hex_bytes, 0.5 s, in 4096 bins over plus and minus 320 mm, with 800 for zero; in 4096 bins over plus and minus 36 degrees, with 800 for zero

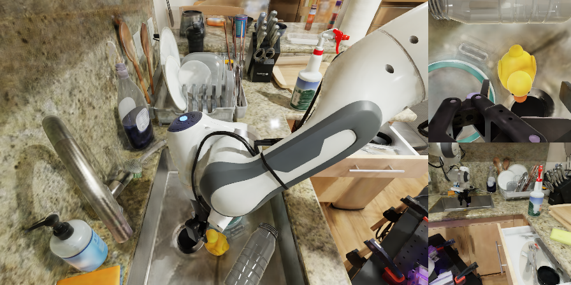R 6 565 248, 17 98 -15, -62 -1 -79, 81. Camera 673, 1 69 72, 100 -1 0

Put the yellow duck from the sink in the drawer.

8017FE7FC800800800140
